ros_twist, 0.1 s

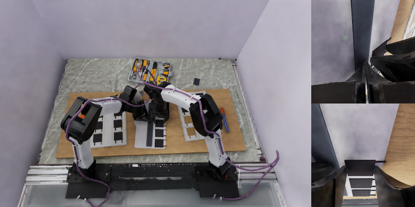R 271 -36 33, 1 0 -100, -3 -100 0, 43. L 280 17 33, 8 -71 -70, 4 -70 71, 0. Camera -164 10 964, 50 -2 -86, -1 -100 2

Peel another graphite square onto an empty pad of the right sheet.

right_twist: {linear: {x: 0.002, y: 0.001, z: 0.071}, angular: {x: 0.03, y: 0.00, z: 0.00}}
right_gripper: {position: 0.033}
left_twist: {linear: {x: 0.000, y: 0.000, z: 0.000}, angular: {x: 0.05, y: 0.00, z: 0.00}}
left_gripper: {position: 0.000}
